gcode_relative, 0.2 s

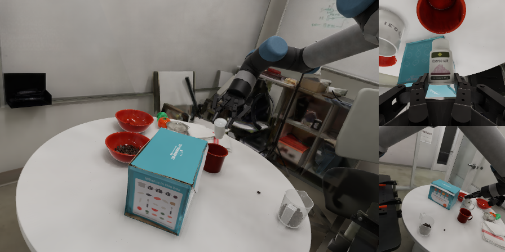R 653 -162 203, -19 69 -70, -97 -26 0, 39. Camera 237 520 506, 57 -71 -40, -70 -68 22

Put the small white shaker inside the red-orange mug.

G91 G1 X0.6 Y-0.7 Z-11.8 A0.0 B0.0 C0.0 S0.3
